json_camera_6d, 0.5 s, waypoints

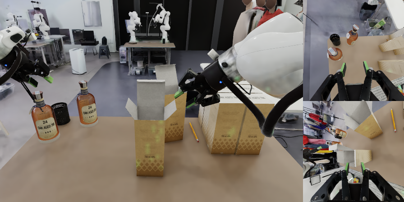R 104 -5 630, -61 47 64, 75 61 27, 42. L -417 -72 747, 29 49 82, 95 -22 -21, 59. Camera 580, 0 -90 -43
{"right": {"position": [0.104, -0.005, 0.630], "rotation": [0.262, -0.639, 0.723, 0.746, 0.610, 0.269], "gripper": 0.042}, "left": {"position": [-0.417, -0.072, 0.747], "rotation": [-0.074, -0.843, 0.532, 0.954, -0.216, -0.208], "gripper": 0.059}}

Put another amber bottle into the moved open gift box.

{"right": {"position": [0.104, -0.005, 0.630], "rotation": [0.262, -0.639, 0.724, 0.745, 0.610, 0.269], "gripper": 0.042}, "left": {"position": [-0.507, -0.029, 0.808], "rotation": [0.039, -0.946, 0.323, 0.998, 0.024, -0.052], "gripper": 0.066}}
